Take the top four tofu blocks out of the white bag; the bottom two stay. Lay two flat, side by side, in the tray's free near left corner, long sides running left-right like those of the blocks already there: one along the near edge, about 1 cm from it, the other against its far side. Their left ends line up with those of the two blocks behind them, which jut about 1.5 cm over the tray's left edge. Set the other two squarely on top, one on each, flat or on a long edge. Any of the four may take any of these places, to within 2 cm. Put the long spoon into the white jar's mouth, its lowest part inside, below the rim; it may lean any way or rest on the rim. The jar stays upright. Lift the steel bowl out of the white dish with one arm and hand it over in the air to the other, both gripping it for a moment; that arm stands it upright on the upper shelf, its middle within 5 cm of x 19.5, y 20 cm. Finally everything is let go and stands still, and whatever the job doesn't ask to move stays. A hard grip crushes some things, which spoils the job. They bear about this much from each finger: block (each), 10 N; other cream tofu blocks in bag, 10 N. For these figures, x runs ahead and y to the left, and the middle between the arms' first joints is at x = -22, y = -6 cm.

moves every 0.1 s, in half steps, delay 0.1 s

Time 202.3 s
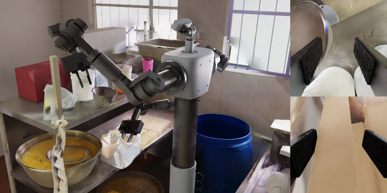C520 R463746693468556424419526553058e566691757 L417627645528595490416520449041e425542582

R502506499507502510500
R503508500506500508500
R503506500503500508500
R503504500505500511500
R503506498508500511500
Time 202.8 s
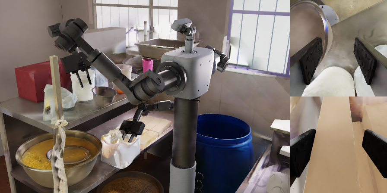C520 R463747693463557427418516554058e570693757 L417627645528595490416520449041e425542582

R503506498507500510500
R502504499505500511500
R502506499507500513500
R504506499507500510500
R504504499
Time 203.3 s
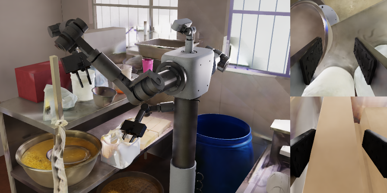C520 R463748692457558430416504554058e574695757 L417627645528595490416520449041e425542582

hold
hold
hold
hold
R502500499501500502483
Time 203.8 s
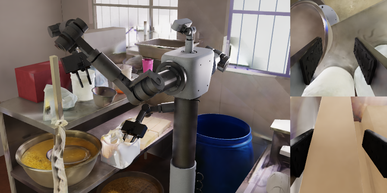C520 R464748692457558431416503555058e576696756 L417627645528595490416520449041e425542582

R503500498501502502483
R503500498501502502494
R503500498
R503500498
R505500496
